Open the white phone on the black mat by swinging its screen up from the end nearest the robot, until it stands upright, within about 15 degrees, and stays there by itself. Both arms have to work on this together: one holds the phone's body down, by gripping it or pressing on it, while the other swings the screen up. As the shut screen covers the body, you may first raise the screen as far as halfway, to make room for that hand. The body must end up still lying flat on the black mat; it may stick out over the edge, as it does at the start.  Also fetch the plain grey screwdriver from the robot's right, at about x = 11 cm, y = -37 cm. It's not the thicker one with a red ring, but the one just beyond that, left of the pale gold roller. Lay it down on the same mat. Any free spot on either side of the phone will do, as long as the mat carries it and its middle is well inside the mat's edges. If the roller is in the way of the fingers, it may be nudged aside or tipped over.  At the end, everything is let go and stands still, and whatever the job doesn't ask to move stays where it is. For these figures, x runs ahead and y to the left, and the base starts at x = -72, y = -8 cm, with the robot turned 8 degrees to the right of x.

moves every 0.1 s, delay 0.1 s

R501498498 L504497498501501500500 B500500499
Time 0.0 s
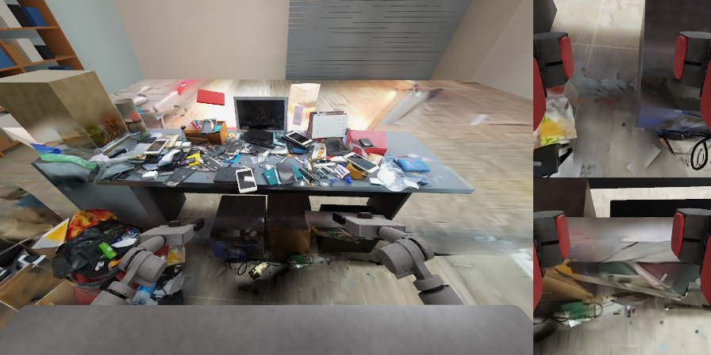C541 R603687392502567574600501496106e610631244 L394703396498566575600503500106e390632243 E500541

R500498493 L513492495503503500500
R500497492498500501500e519497500 L515490494503503500500
R500498492e525495502 L514490494503503499500
R502498492 L514491494503504499500
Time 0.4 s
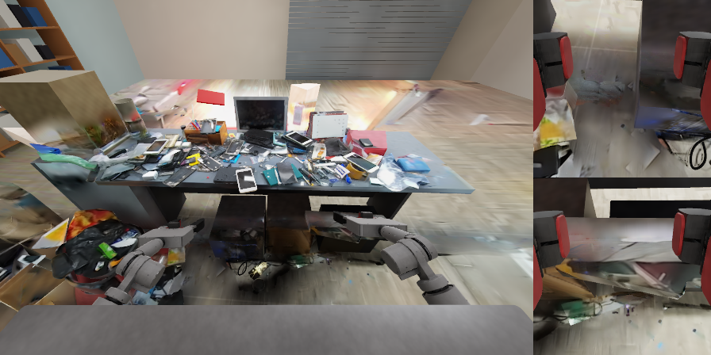C541 R603684391502568574600501496106e613630244 L396701394499564577600503499106e390632239 E500541

R502498492 L515491494503504500500
R500498492498500500500e516496501 L515490494503503500500
R499499493e519494503 L512492496502502500500
R501498493 L512492496502503500500
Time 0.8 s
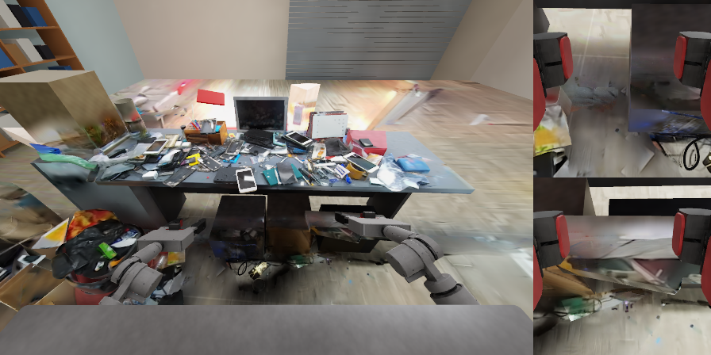C541 R604682389503569573600500496106e619629244 L400697392502561579600503495106e389632234 E500541

R501497492 L514490494503503499500
R500497493499501501500 L515490494503503499500
R500498492e511496502 L515491494503504500500
R500497492e514495502 L514490494503504500500
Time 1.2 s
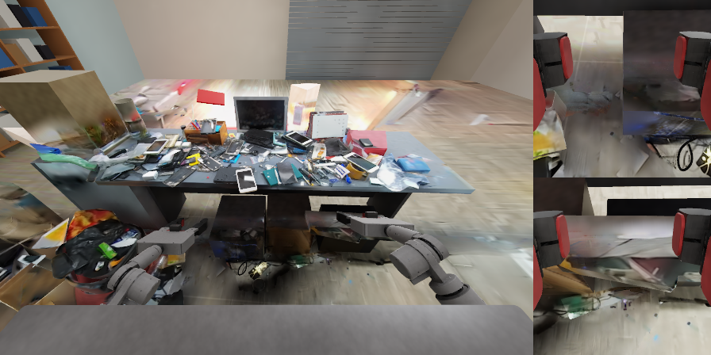C541 R605680386503569572600500495106e622628245 L404694389505558581600502492106e389632230 E500541

R502497492498500500500 L514490494503503500500
R501497492 L514490494503503499500
R499498493 L512492495503503499500
R499498494 L513491495502503500500
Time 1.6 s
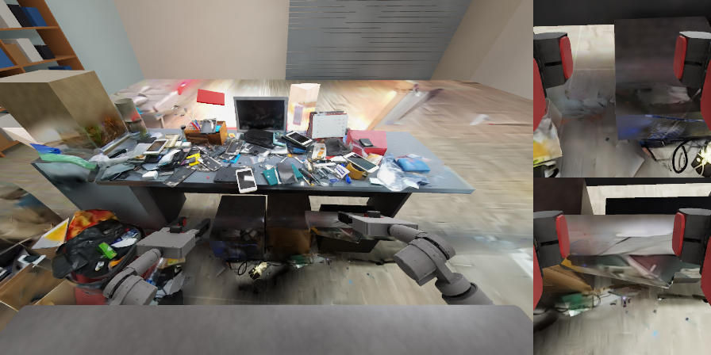C541 R605677385504570572600500495106e625626245 L407691387508555583599503488106e388632226 E500541

R500498493498500501500 L514490494502503500500
R501497493e507497503 L514489494503503499500
R501497492 L513489494502503499500
R500496493 L513489494502503500500e491498494
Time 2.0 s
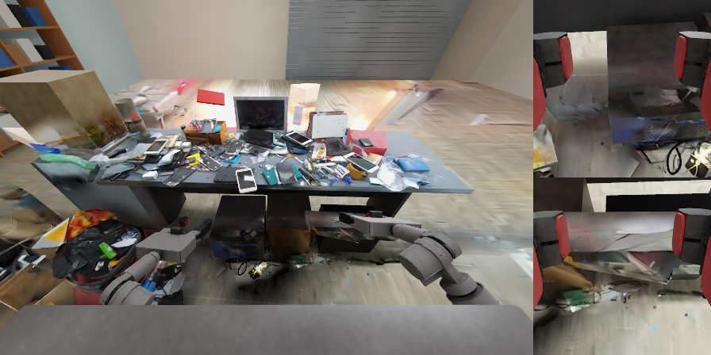C541 R606675383503570571600501495106e627626246 L411687385512552585599503485106e387631222 E500541

R500497493498500501500 L514489494503503500500
R500497492 L514490494502504500500
R499497494 L512491495502503499500
R500498494 L511491495502503499500
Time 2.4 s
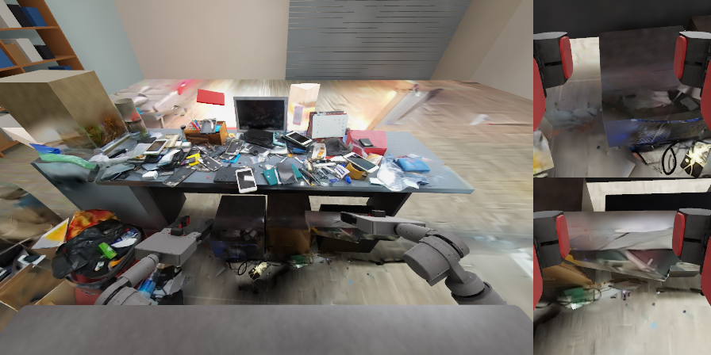C541 R606673381503571570600501494106e628625246 L415684383515550585598503481106e384630220 E500541

R501497494498500500500 L512490494502503500500
R500496494e504497507 L513489494501503500500
R500495494498500501500 L514488494501503499500
R501496493 L513488494502504499500
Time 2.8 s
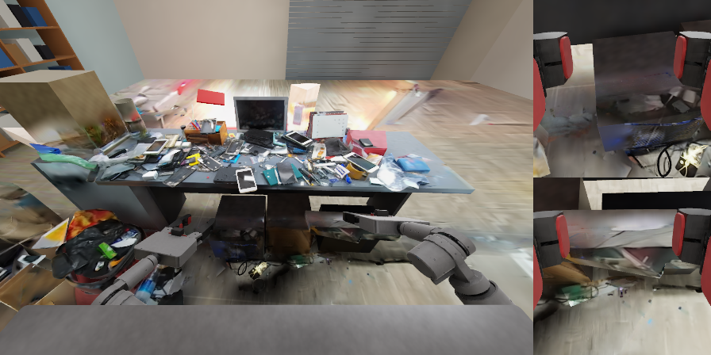C541 R608670379504572569600500494106e630624248 L418679381518548586597503478106e382629218 E500541

R500496494 L513490494502504500500
R500496494498500500500 L513489494502503500500
R499498494 L512490495
R500498495 L511491495501503499500e487497499
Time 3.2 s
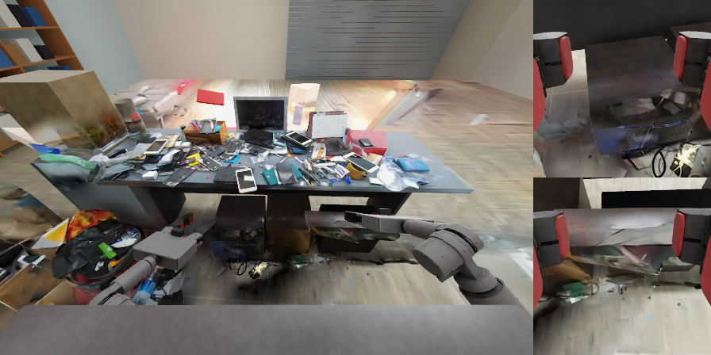C541 R609668378504573568600501493106e631624250 L422675379522546586596504474106e379628216 E500541

R500496495498500501500 L512489494502504499500e482495500
R501495495 L512489494502504500500
R501495495 L513489494501503500500
R500496494498500501500 L513488494501503499500
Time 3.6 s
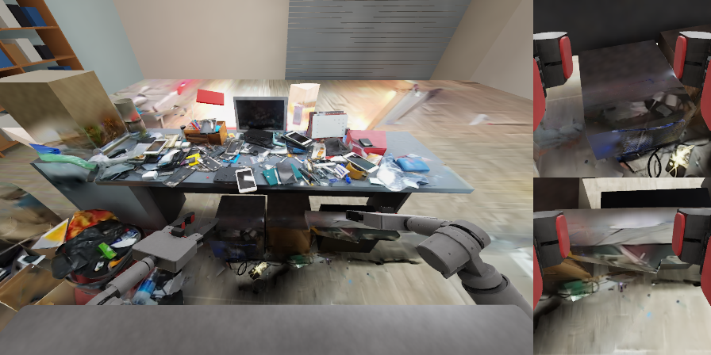C541 R609665377504574567600501493106e631623252 L426671377526544586595504470106e373626216 E500541

R500496494 L512488494502503500500
R500496495498500500500 L513489493502504500500e467488512
R500496496 L511491494502503500500
R503489494496500501500 L521479488503506499500
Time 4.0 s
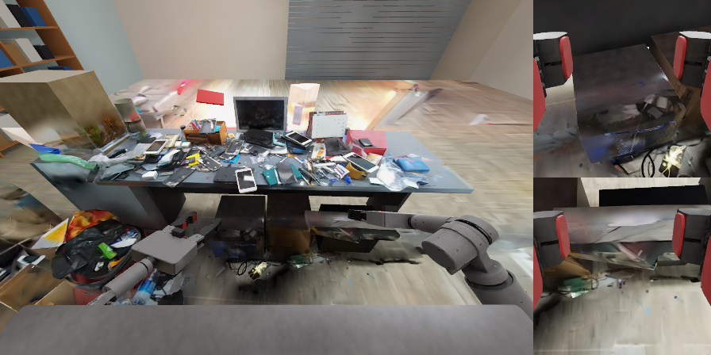C541 R610662375504575565600501492106e631622256 L429668375529542586594504466106e357620224 E500541

R506479492494501501500 L533466481504510499500e412433590
R507476491494501501500 L540459476506512499500e423415619
R507474492495501501500 L539456473507513499500e458432577
R507474494495500501500 L532450478508512499500e483456526
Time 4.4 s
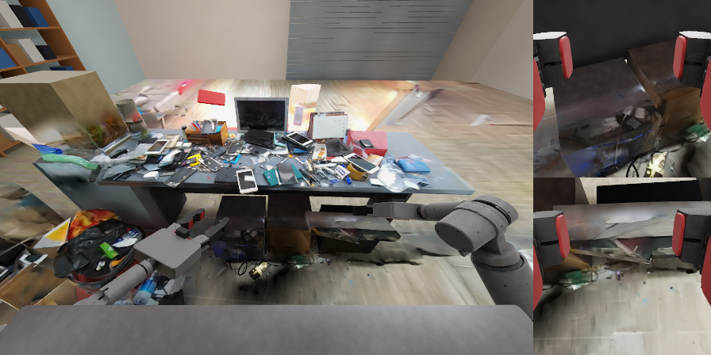C541 R614654373505580560599501490106e632617266 L442656368540537584589504455106e337603248 E500541

R508474493494500501500 L534458478506511500500e497474498
R507473493494501501500 L536461477505510499500e501481490
R507473493494501501500 L536462477505511499500e501482490
R508473493494501501500 L537463475504511498500
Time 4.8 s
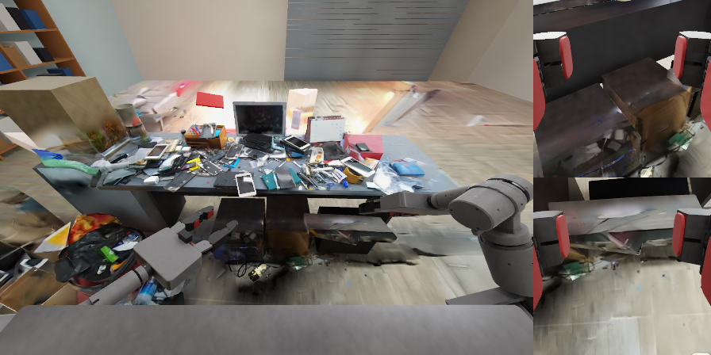C541 R618649374505584554599502489106e634611279 L456646362553529580582509443106e334595256 E500541

R508473493495500500500 L537462476504511498500
R505481495496500500500 L527474483503508499500
R501490496e504487508 L518487488502504500500e501495508
R500494497 L514491491501503500500
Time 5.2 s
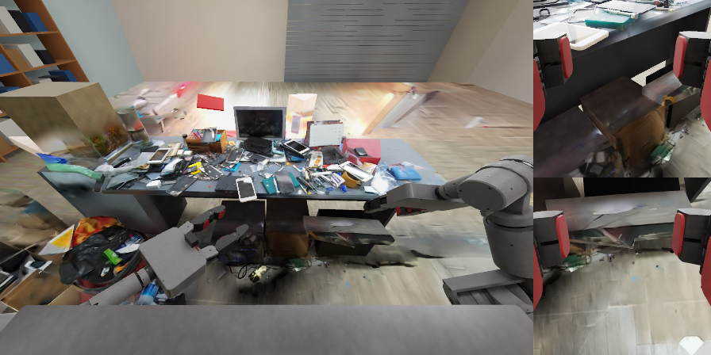C541 R618655371506587549599501487106e630615282 L463648355563523574574511434106e329604256 E500541

R501495496498500501500 L514492491500503500500
R501495496 L514491490500503500500
R501494496498500500500 L514490490501503500500
R501495496497500500500 L513492491501503500500
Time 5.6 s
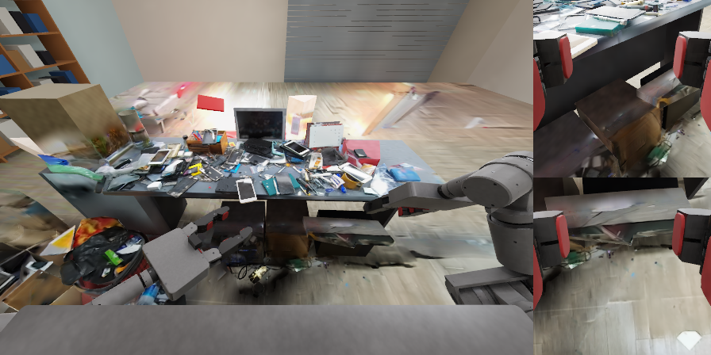C541 R626647369506588547599501485106e637606283 L473641353566523572571513431106e335598259 E500541

R500496497 L511493492
R500496496e508490499 L512494491499503500500
R501496495498499501500e510487496 L514493490499503500500
R502496495 L515494489500503500500
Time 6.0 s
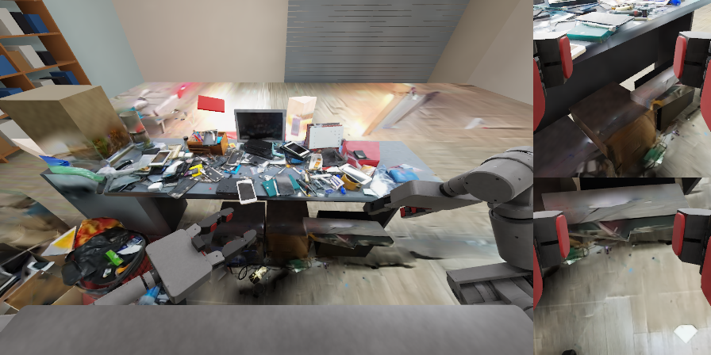C541 R627647368507589545599500485106e638604284 L477641351568523569568514428106e336600259 E500541

R502494495498500500500 L516492490500503500500
R501495495 L515494490500503501500
R501495496498500501500e505489500 L515494489e506501497
R502495495 L515492489499503501500
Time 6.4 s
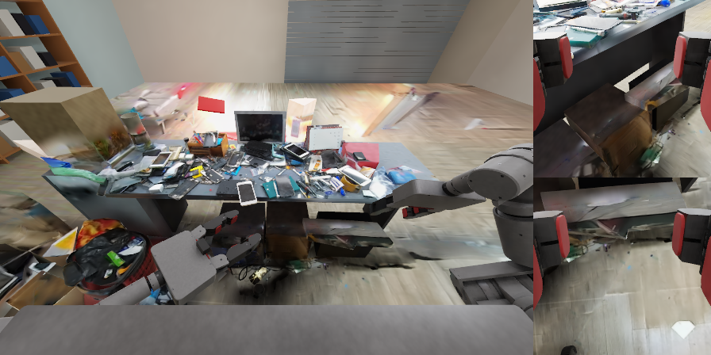C541 R624650366506590543599500485106e636607283 L478645345569523568567516427106e335606254 E500541

R501496496498500501500 L513495491
R501496495 L512494491e504503498
R502497494498500500500 L514495490500502500500
R502497494497499500500 L515495489500503501500
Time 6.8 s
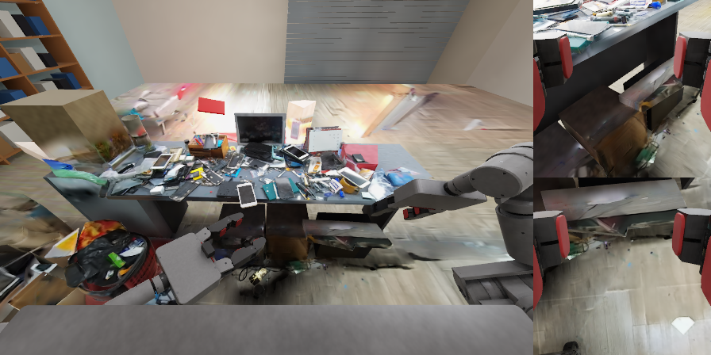C541 R632647365506591542599501484106e644602282 L489643343571524566564516425106e344606253 E500541

R502497494e508488498 L515494490499503501500e506500498
R502495494498500501500e509486495 L515493490499503500500
R502496494 L515495489499503500500
R502496494498500500500 L515494489500503501500e508502496
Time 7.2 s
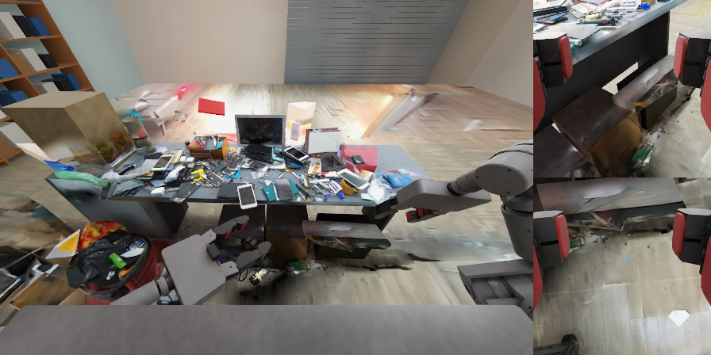C541 R630653365506592539599500485106e643606284 L489649341572525565562517424106e343614251 E500541

R501497494 L513493491e506505497
R501498495498499501500 L513495491500502500500
R502498494498500501500 L514495490499503500500
R503497493498500501500e505491497 L515494489499503501500e508501496
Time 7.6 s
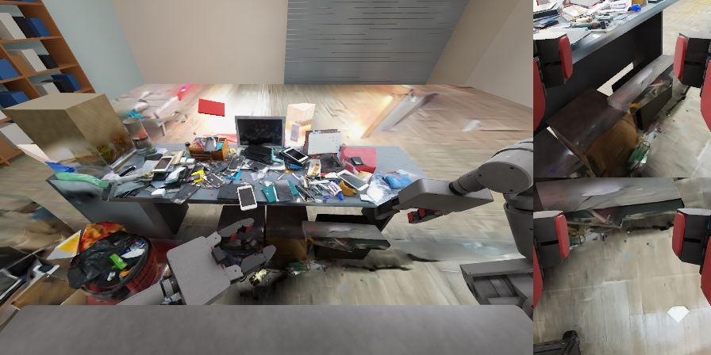C541 R631651365506593537599501484106e644603285 L494648340574526562559518421106e345615253 E500541

R502497493497500500500 L515492489e511500490
R502497494 L515494489499503500500
R502496493498500501500 L515492490500503500500
R502497493 L515494490500503500500e509507495
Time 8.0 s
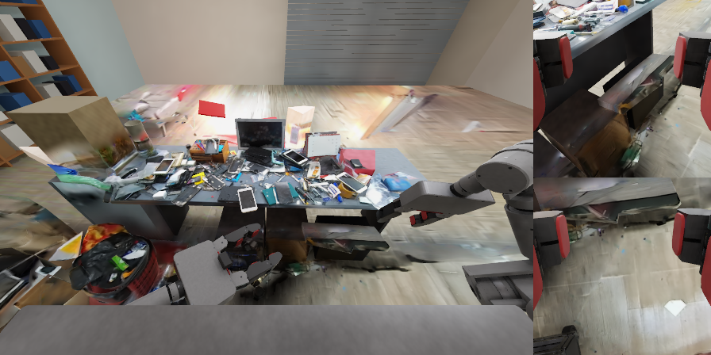C541 R633654361506594535598500483106e645603282 L499652334576528559556518419106e349619247 E500541

R502498494e508489493 L513494491
R502499494498499500500e508488493 L513494491499502501500
R503499492497500500500e503490497 L514494490499503501500e511499494
R502496493 L515492489500503500500
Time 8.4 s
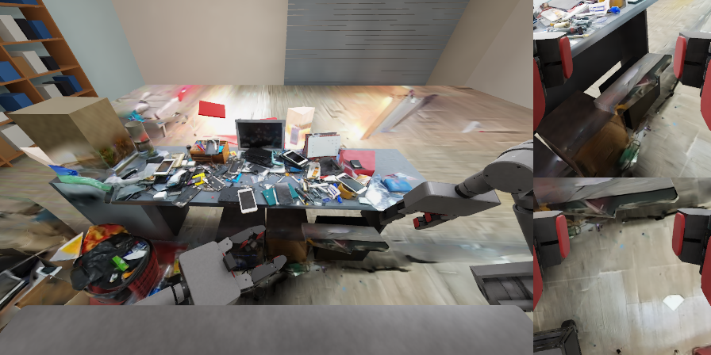C541 R635656357506594532598500481106e646603280 L503654333578529555552519417106e351624249 E500541

R502498493498500501500 L515494489500503501500
R502498493e504491496 L515493490e512500493
R503497492497500501500 L515491490499502500500
R502498493 L514493490499503500500
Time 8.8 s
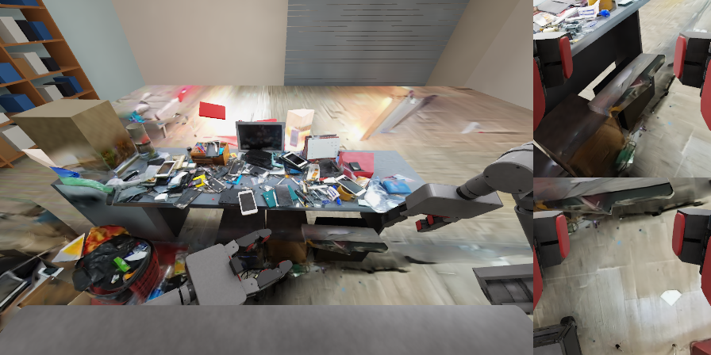C541 R639657357506595531598499481106e650602281 L510655330578530554550520416106e358626245 E500541

R501499494 L512493491
R501498494498499500500 L511492492500502500500
R502499494 L512495492
R501498495 L511495492500502500500
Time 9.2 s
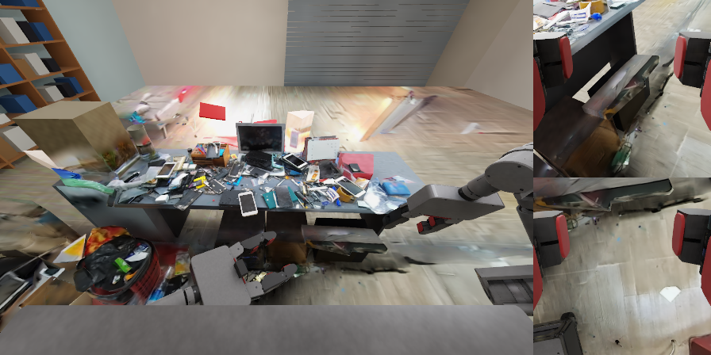C540 R639656358506596529598500481106e650600282 L513654329579531552548520415106e361627244 E500541

R500499495499500501500 L510494492
R500500495e506490494 L509494493500502500500
R500500495498499501500e507490494 L509494493e508496497
R500500495 L509494494500502500500
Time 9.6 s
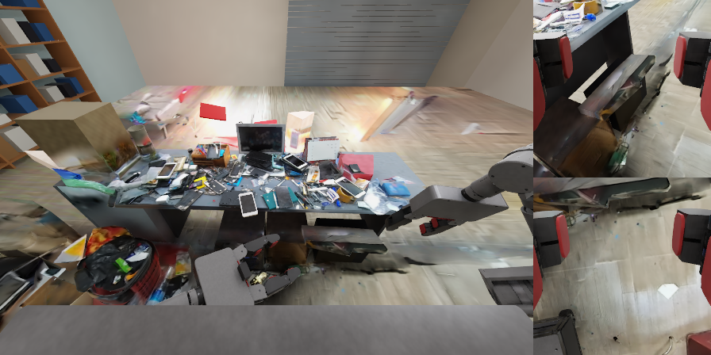C541 R641660350506596528598499481106e651603275 L516658322580532551546520414106e364632238 E500541

R499500496 L508495494
R499500496 L507495495
R500500496499500500500 L507494496500501500500
R499500497 L506494495
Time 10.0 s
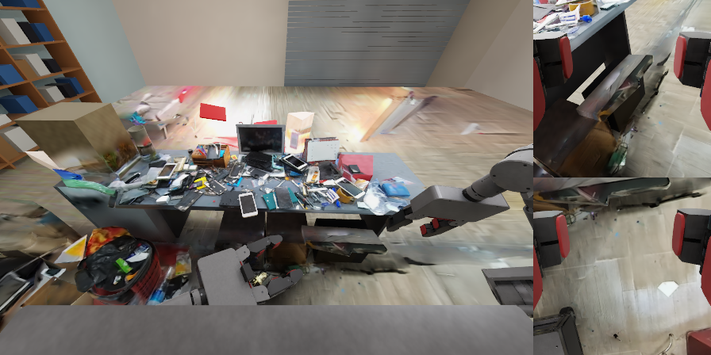C541 R641660349506596526598500480106e652602275 L518659321581532549545521413106e366633237 E500541

R499501497 L506495494
R499501496 L506495495500502500500
R499500496e505492496 L507494495e505496499
R499500496498500501500e505491496 L507494495e506496498
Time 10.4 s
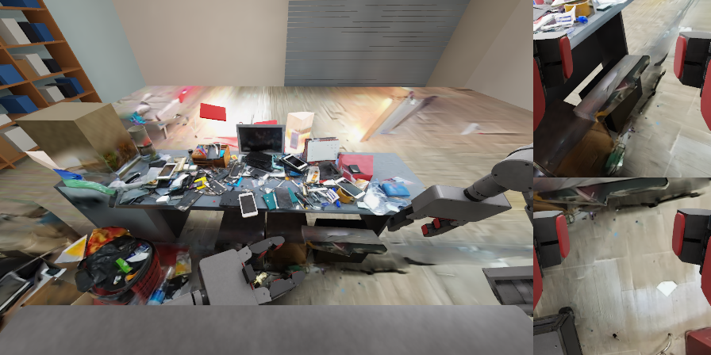C541 R642660349506596526598499480106e652602275 L520659319581533548544521413106e367634236 E500541

R500500496 L507494495
R499501497 L506495495500501500500
R499501497 L506495495
R499500497 L506495495
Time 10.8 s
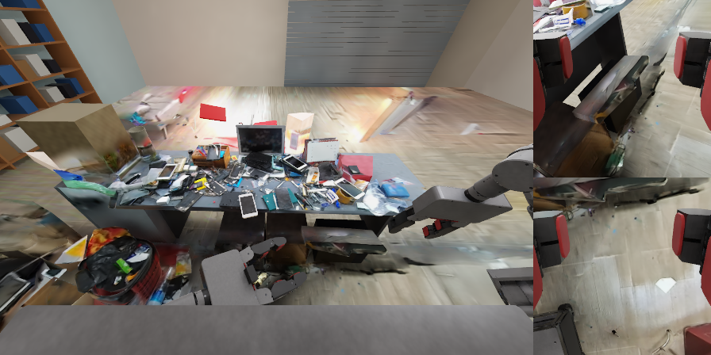C540 R638657358505597525598499482106e650597284 L517655326580533549544522413106e366630240 E500541

R498500497 L505494496
R498501497 L504495497
R498502498 L503496498e499499504
R498502498 L503496497e499499504
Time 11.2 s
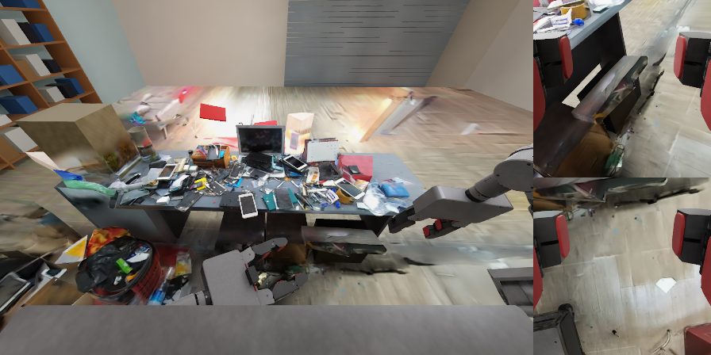C540 R638656358505597525598499482106e651597284 L518655326581533549544521413106e368631239 E500541

R497501498 L503495497
R497501498 L503495498e498498504
R499501499 L501497498e498498504
L501498499e498498504
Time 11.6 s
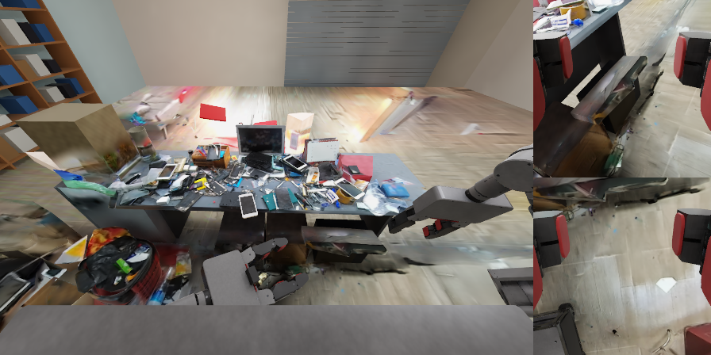C540 R638656358505597525598499482106e651597284 L518655326581533549544521413106e368631239 E500541

hold
Le498498504
Le497498504
B504503503
B508506506
B512509508
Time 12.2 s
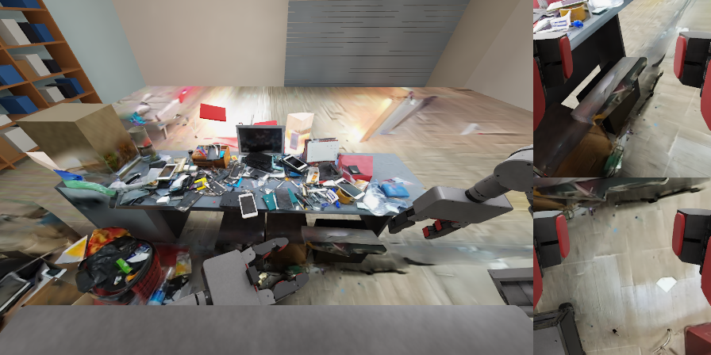C540 R638657358505597525598500482106e650597285 L518654326581533549544521413106e368631240 E500541

B515511509
B516512511
B517512511
B517512512
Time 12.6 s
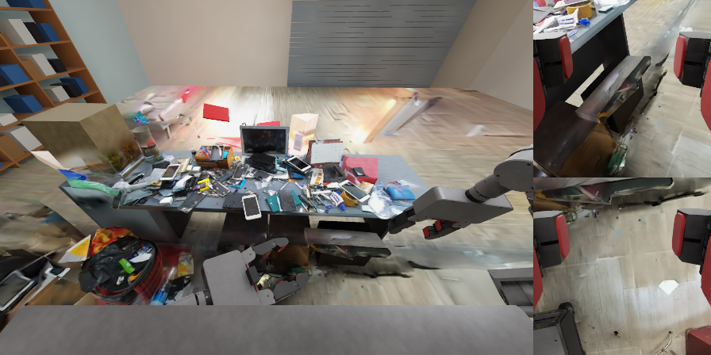C541 R644659354505597524598499480106e656599281 L524657325582533547542521412106e372633243 E500541

B517512512
B517512512
B516512511
B516512511
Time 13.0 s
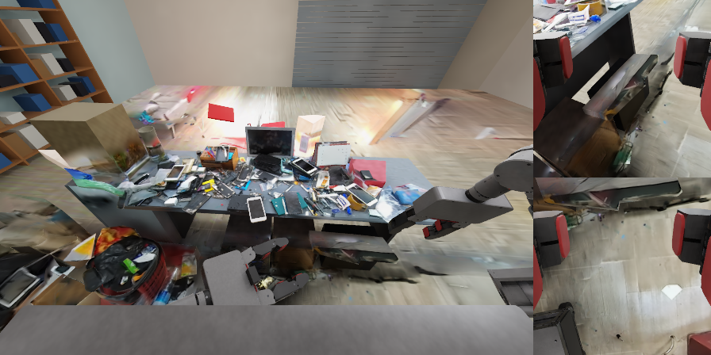C541 R640657351505597524598499480106e651597277 L520654322582533547542521412106e368631239 E500541

B516512512
B517512512
B517512512
B517512511
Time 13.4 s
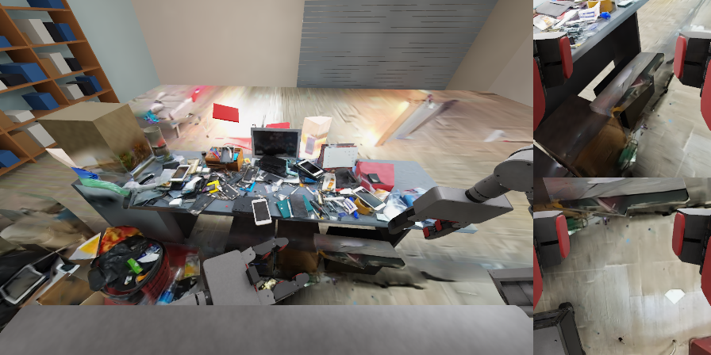C541 R640660352505597524598499481106e652600279 L520657322581533548543521412106e369634237 E500541

B517512511
B516512511
B516512511
B516512512
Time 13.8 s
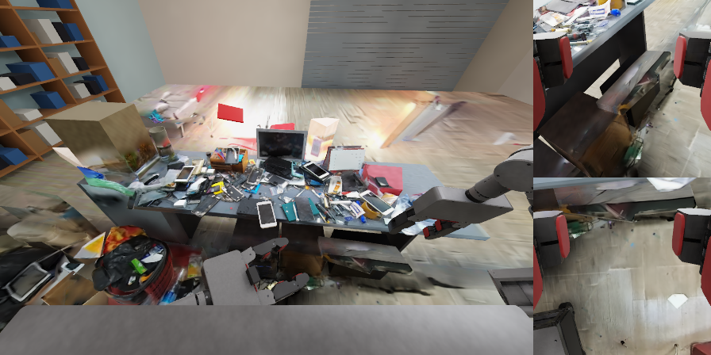C540 R640657356505597524598500482106e653597282 L521655324581533549544521413106e370631238 E500541

B517512512
B517512512
B517512512
B517512511
